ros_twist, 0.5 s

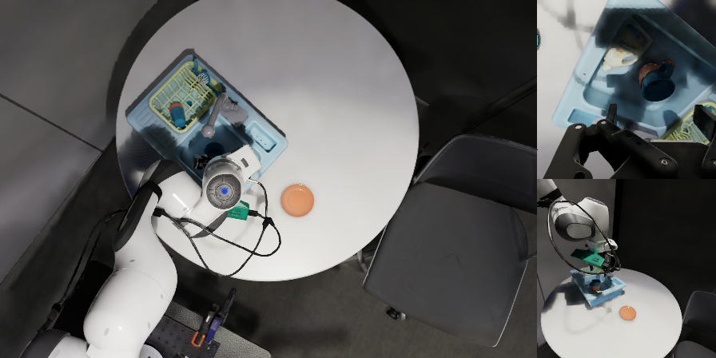R 601 46 183, 24 24 -94, -29 94 16, 84. Camera 476 -154 1480, 11 6 -99, 46 -89 0

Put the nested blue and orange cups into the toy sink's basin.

finished: true
